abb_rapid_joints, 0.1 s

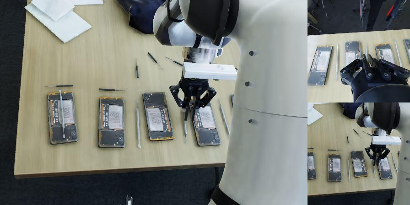R joints 1 48 -10 -105 3 119 -10, 460 -94 31, -55 -1 -83, 2 100 -2, 16. Camera -32 211 850, 53 -21 -82, -9 -98 19
MoveAbsJ [0.9,48.3,-10.2,-105.0,3.1,119.1,-10.4], vmax, fine, tool0;
g_MoveTo 15.9;

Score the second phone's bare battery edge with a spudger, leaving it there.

MoveAbsJ [0.8,48.1,-9.9,-104.9,4.1,118.2,-10.7], vmax, fine, tool0;
